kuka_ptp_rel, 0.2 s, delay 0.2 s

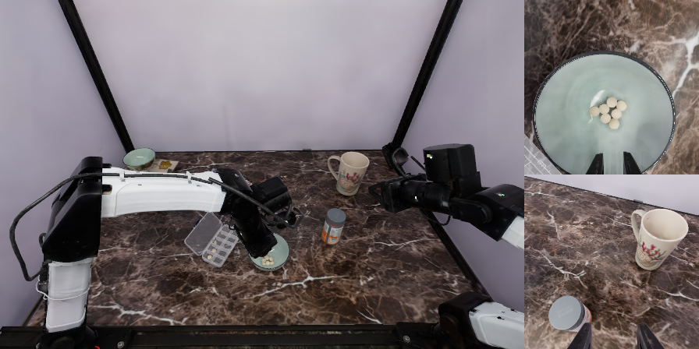R joints 25 49 43 -28 0 0, 278 -291 218, 76 31 -57, 37 -93 -1, 37. L joints -65 117 94 -55 -1 -6, 192 3 83, 10 -20 -97, -86 -52 2, 17. Camera -176 -1 655, 76 0 -65, 0 -100 -1

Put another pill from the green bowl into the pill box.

R: GRIP(36.2)
L: PTP_REL {A1 0.00, A2 -0.16, A3 -0.27, A4 0.24, A5 -0.19, A6 -0.01}
L: GRIP(16.8)
